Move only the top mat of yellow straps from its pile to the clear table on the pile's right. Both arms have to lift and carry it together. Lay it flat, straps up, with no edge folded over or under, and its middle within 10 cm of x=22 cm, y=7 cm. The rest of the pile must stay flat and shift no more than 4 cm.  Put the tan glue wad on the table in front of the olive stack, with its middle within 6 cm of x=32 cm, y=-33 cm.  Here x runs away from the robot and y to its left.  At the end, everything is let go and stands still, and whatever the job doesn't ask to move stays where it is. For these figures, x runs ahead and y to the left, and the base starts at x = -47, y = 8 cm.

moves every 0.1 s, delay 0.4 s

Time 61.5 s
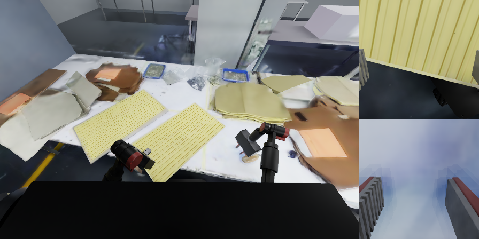C554 R602695326501600500530500405038e586633258 L454671302509599514583500444067e424636238 E500554

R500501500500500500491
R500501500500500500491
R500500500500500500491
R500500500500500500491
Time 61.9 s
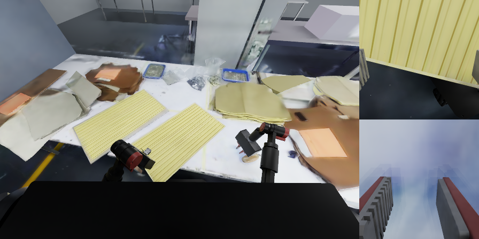C554 R602695326501600500530500405026e586633258 L454671302509599514583500444067e424636238 E500554

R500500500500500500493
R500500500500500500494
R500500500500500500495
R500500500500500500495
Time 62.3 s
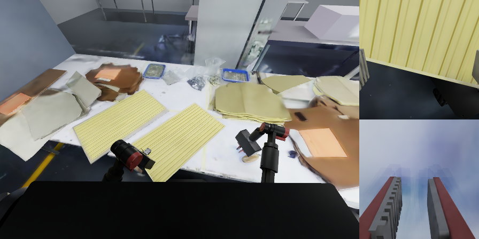C554 R602695326501600500530500405015e586633258 L454671302509599514583500444067e424636238 E500554

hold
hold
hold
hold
